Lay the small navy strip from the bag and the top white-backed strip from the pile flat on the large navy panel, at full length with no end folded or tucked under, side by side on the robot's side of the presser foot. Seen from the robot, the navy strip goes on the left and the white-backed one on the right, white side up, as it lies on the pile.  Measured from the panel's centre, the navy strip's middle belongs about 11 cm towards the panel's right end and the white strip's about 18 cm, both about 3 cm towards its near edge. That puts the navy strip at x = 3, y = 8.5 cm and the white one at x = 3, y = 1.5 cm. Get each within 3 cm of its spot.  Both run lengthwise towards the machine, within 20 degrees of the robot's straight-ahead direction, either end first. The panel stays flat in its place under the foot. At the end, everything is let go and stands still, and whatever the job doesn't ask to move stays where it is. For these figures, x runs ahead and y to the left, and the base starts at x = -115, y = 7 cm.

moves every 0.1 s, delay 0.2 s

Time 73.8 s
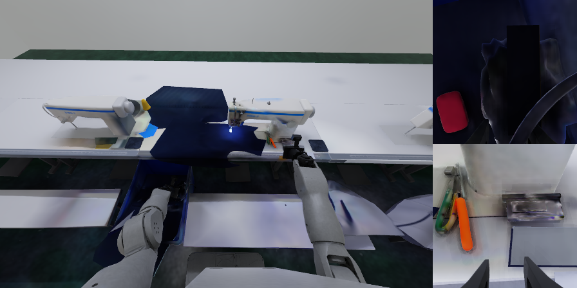C553 R603684381505555583600500494027e581648229 L425770348512589544596500472027e445634265 E500553

hold
hold
L498501500
hold
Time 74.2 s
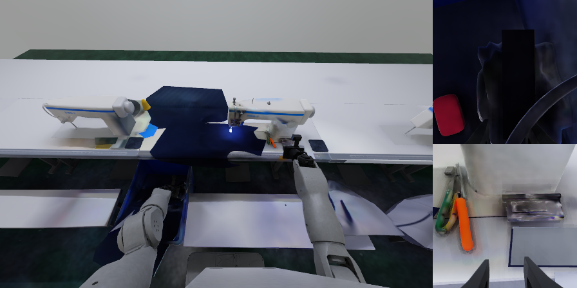C553 R603683381505555583600500494027e581648229 L426770348513589544596500472027e445634266 E500553

hold
L501502499
hold
hold
hold
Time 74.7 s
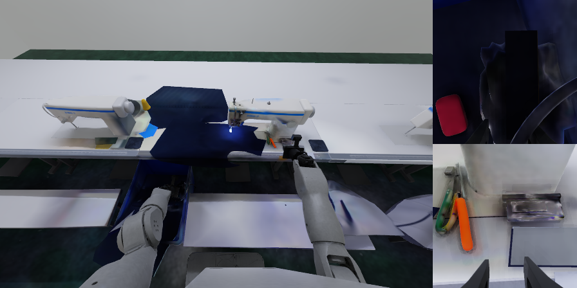C553 R603683381505555583600500494027e581648229 L425770349512589544596500472027e445634266 E500553

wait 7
L500503498
L501506496
L502507495e498500505
R501502500 L501507497e498502504
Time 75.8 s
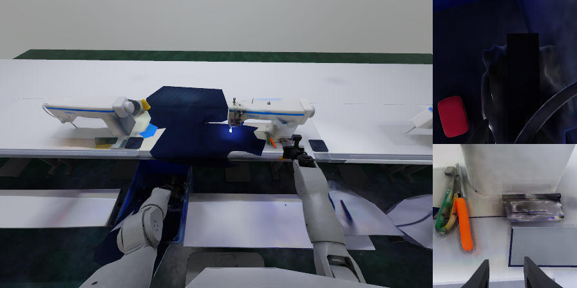C553 R603683381505555583600500494027e581648229 L426770348512589544596500472027e445634266 E500553

R501502500 L503506500
L502505502
L502505501
R499502500 L502506500
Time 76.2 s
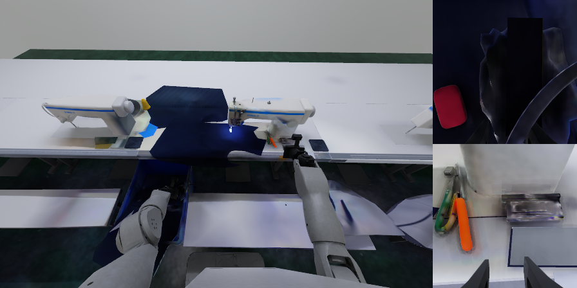C553 R603683381505555583600500494027e581648229 L424772346512589543596501473027e444633267 E500553

L502506500
L502506500
L501507499
L501507498
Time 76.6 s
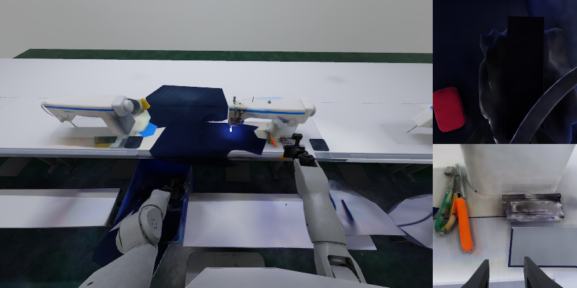C553 R603681381505555583600500494027e581648229 L424772346512589544596501473027e444633267 E500553

L500500500
L500500500
L502502498
L503505494
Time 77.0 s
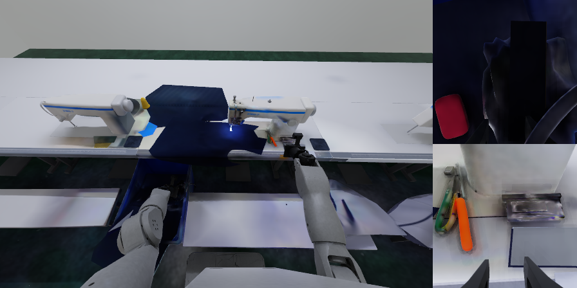C553 R604682382505555583600500494027e582650229 L425771350512588545596501472027e445635267 E500553

L501504497
L500503499e490490514
L500503497500500500495e491491512
L502503498500500500495e494494508
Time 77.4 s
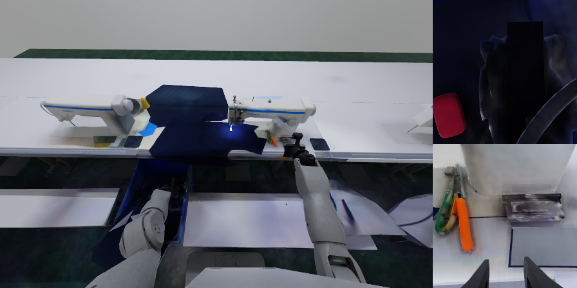C553 R604682382505555583600500494027e582650229 L426772349512588545596501472027e447637265 E500553

L506502500500500499492e495496506
L509503500500500499492e495497504
L508502500500501499492e495499501
L506501501500501499494e495500499
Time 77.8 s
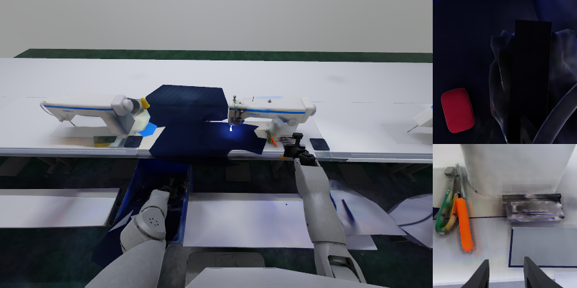C553 R604682382505555583600500494027e582650229 L424772348511589545596502473018e446635268 E500553

L505501502500500499495e495501498
L502502501500500500495e493501498
L500503497499500500495
L494504494499500500495
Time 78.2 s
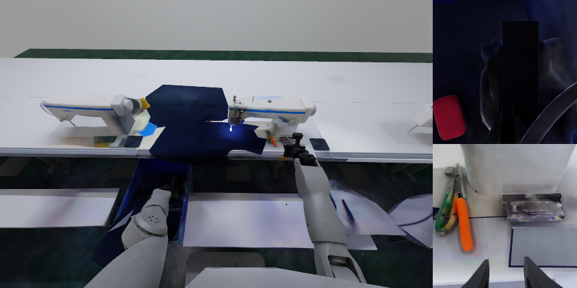C553 R604682382505555583600500494027e582650229 L427772350512588546596501472009e446634269 E500553

L494504495500499501495e493501497
L500500499500500500506
L501491498e524529455
L510483497e529536439
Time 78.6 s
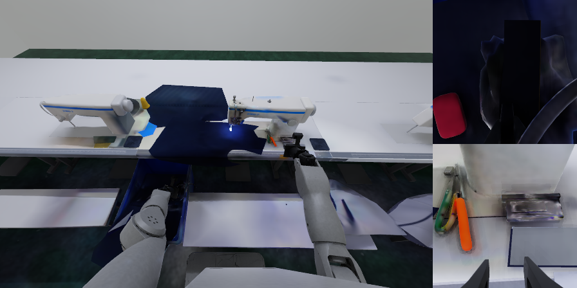C553 R604682382505555583600500494027e582650229 L424772349512588545596502472009e446635268 E500553

L512487494e521531445
L515491494e514525455
L519495496500502497500e509516470
L512499496e503507486
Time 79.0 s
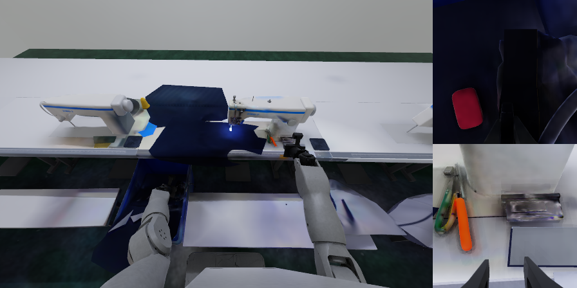C553 R604682382505555583600500494027e582650229 L422769349510589545596503474009e452641259 E500553

L504502497
L504500503
L504499505
L504499505
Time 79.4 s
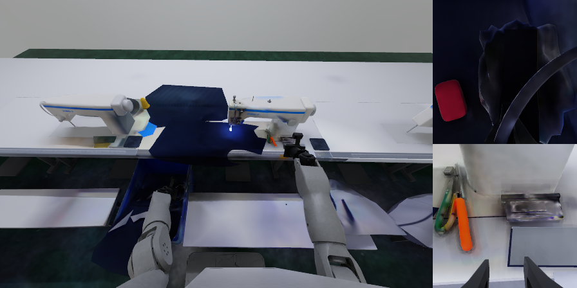C553 R604682382505555583600500494027e582650229 L425769345512589543596501472009e454644252 E500553

L504499505
L503500503
L502501502
hold
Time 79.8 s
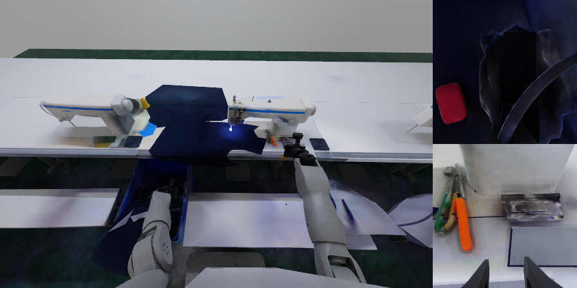C553 R604682382505555583600500494027e582650229 L426768346512589544596501472009e454644252 E500553

hold
hold
hold
hold
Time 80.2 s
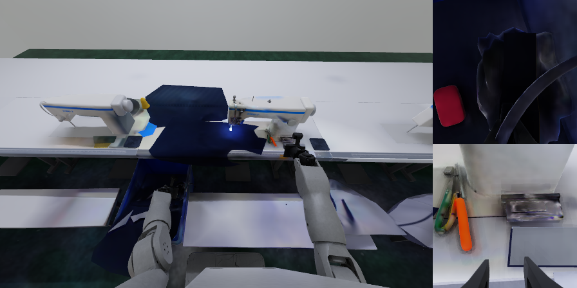C553 R604682382505555583600500494027e582650230 L426768347513589544596500472009e454644252 E500553

R501503502498501501500
R501505504497501501500
R502505507497501500500
R501505508497500500500
R501502509497500500500
R501502509497500500500
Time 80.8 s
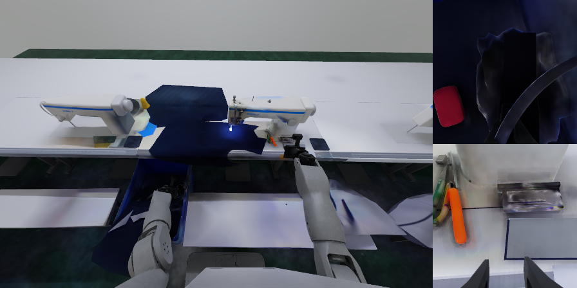C553 R605685381506559580600501492027e582650231 L427768347513589544596500472009e454644253 E500553

R501504508497500500500
R500505508497500500500
R501505507497501500500
R501505508497501500500
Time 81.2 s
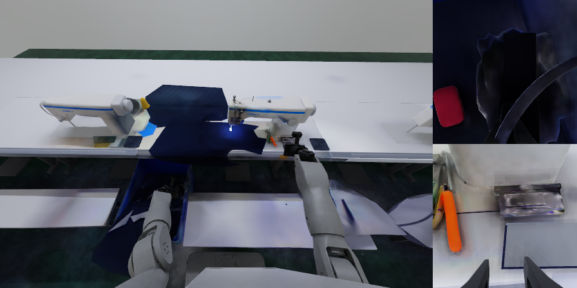C553 R606686384506563577600501492027e582649235 L427768347513589544596500472009e454644253 E500553

R500504508497500500500
R499504508497500500500
R499504508497500500500
R501505508497500500500
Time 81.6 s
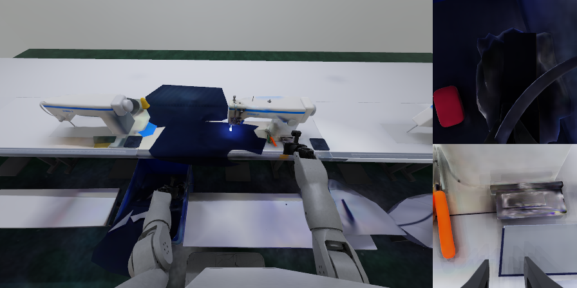C553 R607688386506566574600501491027e582647239 L427768347513589544596500472009e454644253 E500553

R501505508497500500500
R501504507496500500500
R501504507496500500500
R501504508497500500500
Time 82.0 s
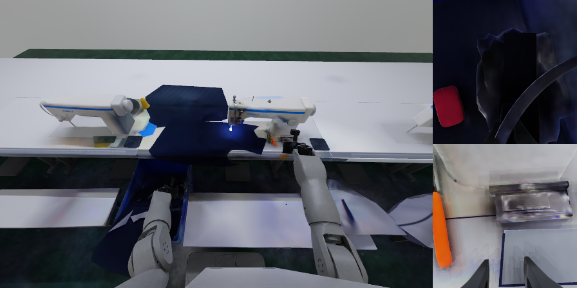C553 R607690388506570571599502490027e583646243 L427768347513589544596500472009e454644253 E500553

R501505508497500500500
R501505507497500499500
R500505505
R499505504499500500500
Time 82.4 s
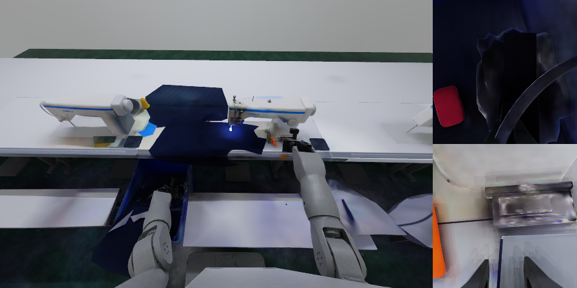C553 R608692390506574568599502489027e583645247 L427768347513589544596500472009e454644253 E500553

R500506501e506500502
R500506501e506500500
R501505500
R501506499
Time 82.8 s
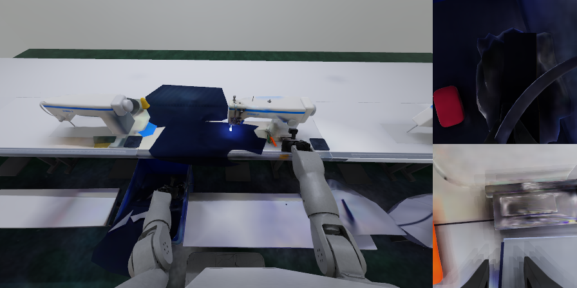C553 R607694391506575566599501490027e583644249 L427768347513589544596500472009e454644253 E500553

R500508499
R500508499
R500509498
R499508498
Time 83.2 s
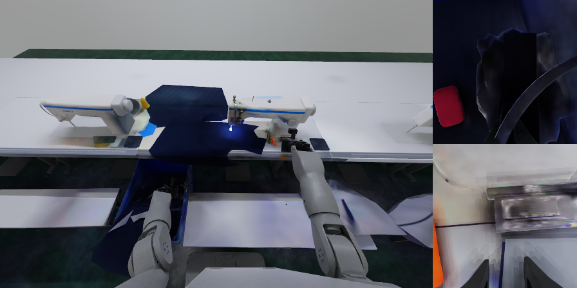C553 R607694392506574567599501490027e584644249 L427768347513589544596500472009e454644253 E500553

R499509498
R499510497
R500512496
R500500500500500500500
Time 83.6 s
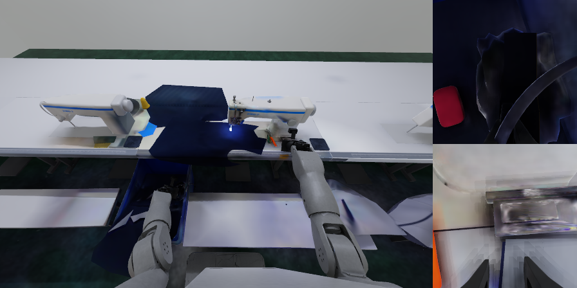C553 R608694393506573568599501490027e584644249 L427768347513589544596500472009e454644253 E500553

hold
R500502499
R499503499
R499503500
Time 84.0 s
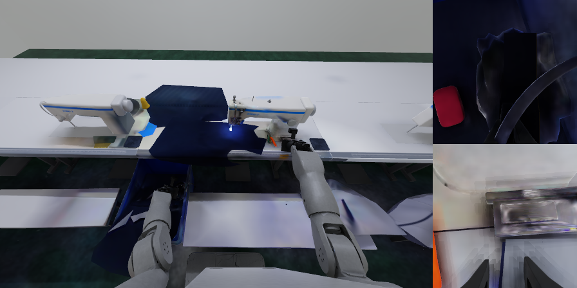C553 R608694393506573568599501490027e584644249 L427768347513589544596500472009e454644253 E500553

R499504500
R500503500500500500495
R499503500500500500495
R500503500500500500492
R500503500500500500492
R500503500500500500492
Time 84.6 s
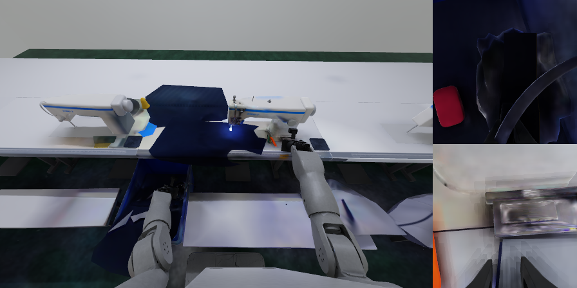C553 R608694393506573568599501490021e584644249 L427768347513589544596500472009e454644253 E500553

R500503499500500500494
R500503499500500500495
R500503499500500500495
R500502499500500500495
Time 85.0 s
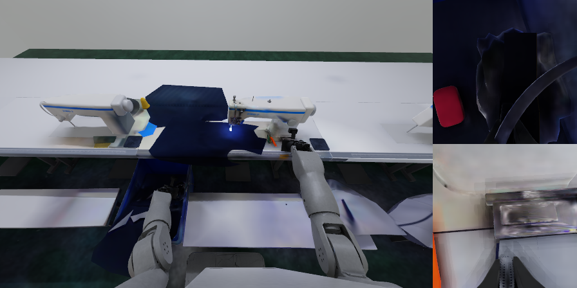C553 R608694393506573568599501490010e584644249 L427768347513589544596500472009e454644253 E500553

R500502499500500500495
R500502499500500500495
R500492499500500500506
R500482499
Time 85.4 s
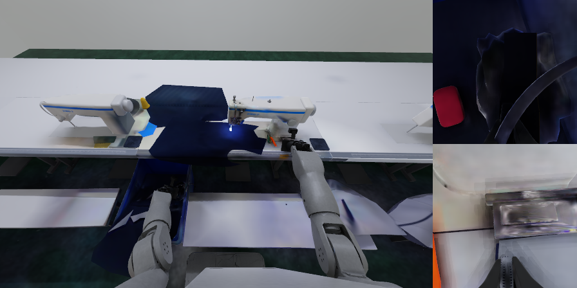C553 R608694393506573568599501490009e584644249 L427768347513589544596500472009e454644253 E500553

R500486500
R500490504
R500495503
R500495504
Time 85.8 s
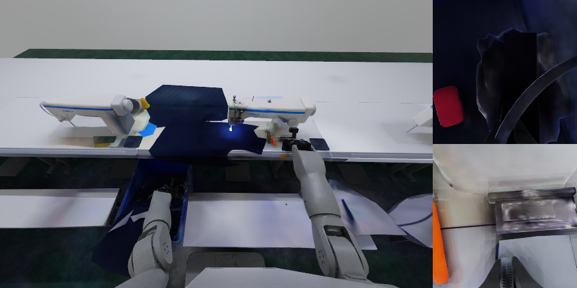C553 R607691392506573568599501490009e584644248 L427768347513589544596500472009e454644253 E500553

R500496503
R500498502
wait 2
R499491501 L499488495
R497482500 L498476490
R496477501 L494469487
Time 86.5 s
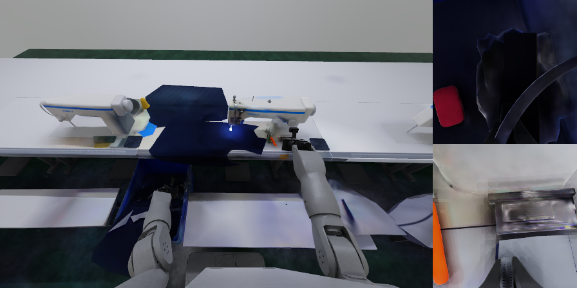C553 R607691391506574567599501490009e584644248 L426767347513589544596500472009e455645251 E500553

R495477501 L500476478
R494479501 L502479476
R494478501 L500476481e503511460
R492479501 L498472485e497509462
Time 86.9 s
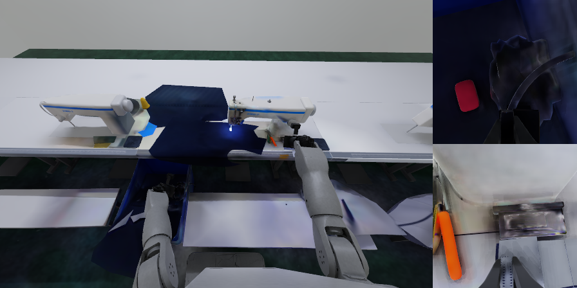C553 R607682392506573568599501490009e584644248 L424754344513588545596500472009e460649237 E500553

R490480501 L497471485
R488484501500496500500e509500500 L490470483501499502500
R487488501500493500500e519498499 L495469483502500501500
R493491500500493499500 L499477485502500500500e495504470
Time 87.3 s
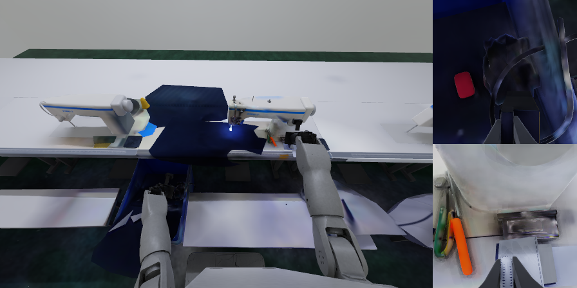C553 R604674391506574567599501490009e585644248 L425742340513588546596500472009e461652224 E500553

R501491500500494499500 L502477486502500499500e492503470
R495491501499493499500 L503473485502500499500
R492493501499493499500 L496475487
R495490501500493499500 L497474489502500500500
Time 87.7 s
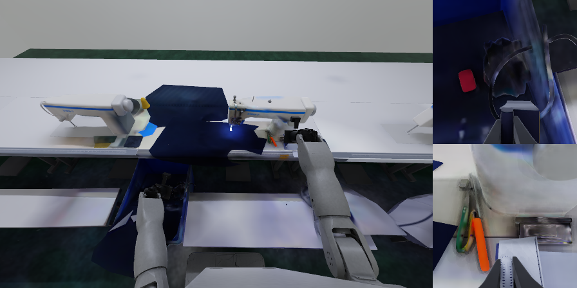C553 R600671391499574567600502499009e591643247 L427730335515586549596500471009e460653214 E500553

R497489502501493499500 L500471488502500499500e493501476
R493491502500493499500 L500473490e493500477
R492493501500493499500 L499474491502500501500
R490491502500492499500 L499471492503500500500
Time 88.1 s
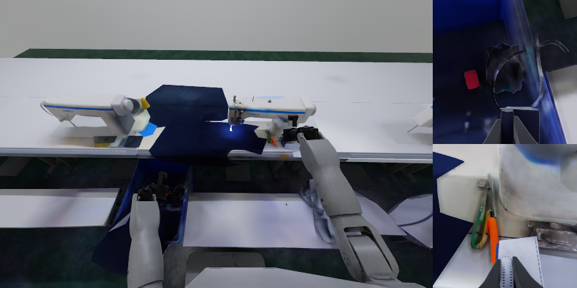C553 R597668392493574566600501510009e601640248 L426718332515584552596500472009e460653206 E500553

R492492502500493500500 L501472495
R493491502501494500500 L501473497502499500500
R490491502501492499500 L501470497
R489494501500493499500e520489505 L501473498502499500500e495500492
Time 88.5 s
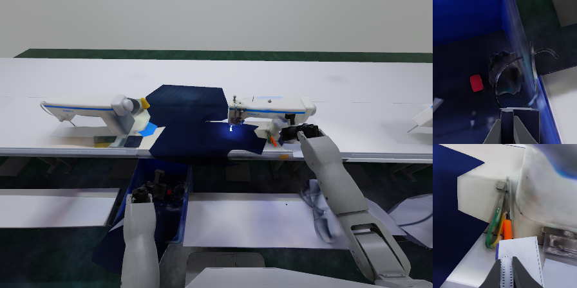C553 R593665392486575565598501519009e607637249 L426706330515582555596501472009e458653200 E500553

R491493503500493499500e521488506 L500471501
R494492504501492499500 L500470502501499499500
R495492504501494499500 L499473503
R492495504501495499500 L499471505502499500500
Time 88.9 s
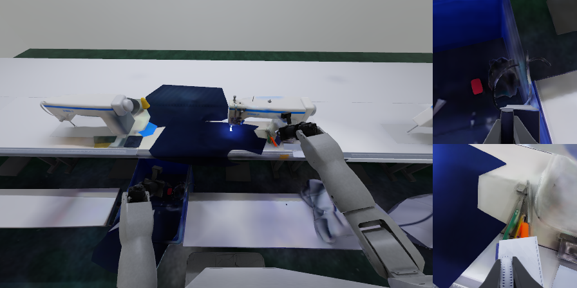C553 R587663391479575562595501530009e613633250 L427695330516581557596500473009e457652198 E500553

R484499503500494500500e510491508 L499468505502499500500e503502505
R484501503500495500500e511491508 L500471505e506502507
R485500505500496500500 L500469508503499501500
R486501508 L501471507503499500500
